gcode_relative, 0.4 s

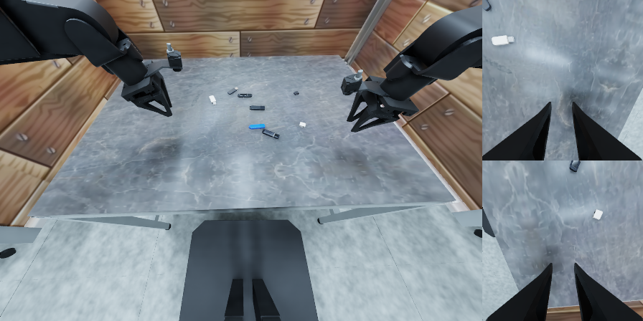R 475 -274 105, 2 14 -99, 99 -10 0, 35. L 523 225 119, 7 -23 -97, -97 -26 0, 32. Base. Camera 218 24 367, 49 0 -87, -1 -100 -1

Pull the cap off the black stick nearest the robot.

T1 G91 G1 X0.0 Y0.0 Z0.0 A0.0 B0.0 C0.0 S34.5
T2 G91 G1 X-0.3 Y-0.2 Z-0.2 A0.0 B0.0 C0.0 S31.9
M100 (base) 19.4 0.8 0.0
